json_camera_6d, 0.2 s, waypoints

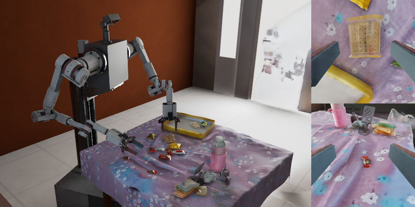R -82 248 1557, 88 44 -19, -34 29 -89, 78. L 89 178 1895, 1 94 35, -99 6 -13, 77. Camera 884, 0 -94 -34
{"right": {"position": [-0.082, 0.248, 1.557], "rotation": [0.343, -0.847, -0.406, -0.339, 0.292, -0.894], "gripper": 0.078}, "left": {"position": [0.089, 0.178, 1.895], "rotation": [0.138, 0.344, -0.929, -0.990, 0.058, -0.125], "gripper": 0.077}}

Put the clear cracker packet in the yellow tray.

{"right": {"position": [-0.082, 0.250, 1.555], "rotation": [0.344, -0.846, -0.408, -0.342, 0.292, -0.893], "gripper": 0.078}, "left": {"position": [0.087, 0.198, 1.903], "rotation": [0.153, 0.342, -0.927, -0.988, 0.064, -0.139], "gripper": 0.078}}
